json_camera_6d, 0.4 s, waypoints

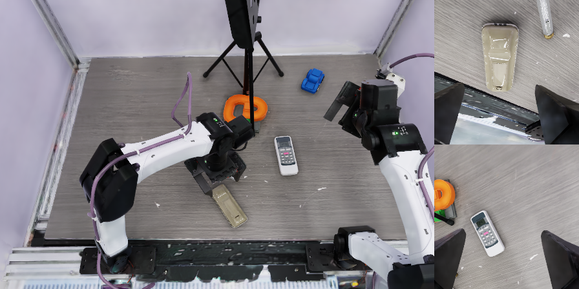R 330 -67 848, 18 -36 91, 89 45 1, 87. L 13 109 929, -2 43 90, 83 -50 26, 81. Camera 958, -3 -49 -87
{"right": {"position": [0.330, -0.067, 0.848], "rotation": [0.417, -0.814, -0.404, 0.892, 0.452, 0.008], "gripper": 0.087}, "left": {"position": [0.013, 0.109, 0.929], "rotation": [-0.560, -0.754, 0.344, 0.828, -0.497, 0.260], "gripper": 0.081}}

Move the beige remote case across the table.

{"right": {"position": [0.330, -0.068, 0.848], "rotation": [0.417, -0.814, -0.405, 0.892, 0.452, 0.009], "gripper": 0.087}, "left": {"position": [0.017, 0.142, 0.978], "rotation": [-0.546, -0.762, 0.348, 0.837, -0.485, 0.252], "gripper": 0.076}}
